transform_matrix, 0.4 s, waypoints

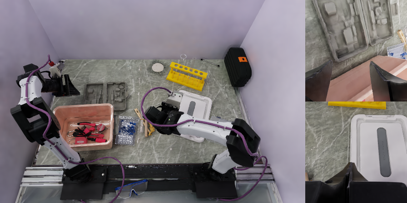R 283 -109 166, 87 -33 -36, -34 -94 2, 0. L 380 390 152, 50 -53 -68, -21 -84 50, 62. Camera -166 9 965, 52 -3 -86, -2 -100 2
right matrix: 0.344 -0.344 0.874 0.283 -0.109 -0.939 -0.326 -0.109 0.933 0.017 -0.360 0.166; gripper: 0.000
left matrix: 0.837 -0.215 0.504 0.380 0.105 -0.840 -0.533 0.390 0.538 0.499 -0.680 0.152; gripper: 0.062

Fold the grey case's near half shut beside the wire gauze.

right matrix: 0.344 -0.344 0.874 0.283 -0.109 -0.939 -0.327 -0.110 0.933 0.017 -0.360 0.166
left matrix: 0.759 0.056 0.649 0.433 0.490 -0.705 -0.512 0.409 0.429 0.707 -0.562 0.064
